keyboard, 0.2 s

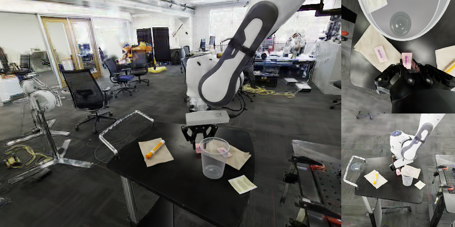R 93 412 581, 2 100 -1, -100 2 -4, 33. Camera 443, -2 42 91, 100 5 0

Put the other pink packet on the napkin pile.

> d37 f1 s3 x33
